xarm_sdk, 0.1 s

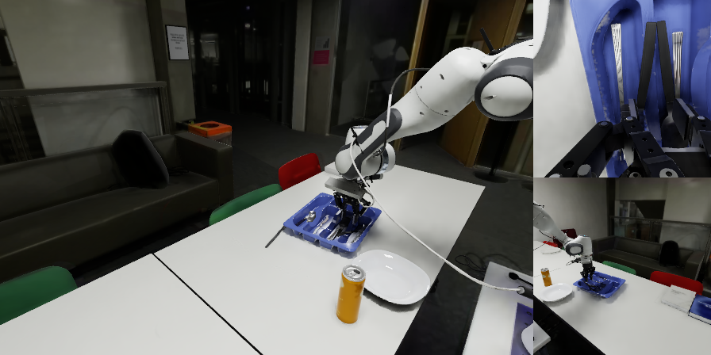R 581 -119 88, 1 -2 -100, 100 0 1, 39. Camera 201 752 634, 62 -68 -39, -74 -68 1
arm.set_servo_cartesian([580.7, -119.4, 87.9, 179.6, 1.4, 89.8])
arm.set_gripper_position(379)

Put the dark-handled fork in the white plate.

arm.set_servo_cartesian([572.0, -111.5, 85.0, 180.0, -0.4, 84.1])
arm.set_gripper_position(377)
